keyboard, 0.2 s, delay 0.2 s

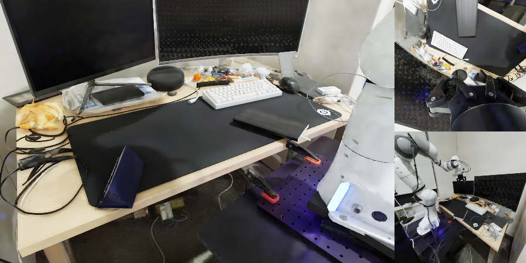R 93 42 834, -9 96 27, -62 15 -77, 66. Camera 443, 1 52 85, 100 -1 0

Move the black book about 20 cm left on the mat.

> d15 f49 s23 i4 e1 l5 x26
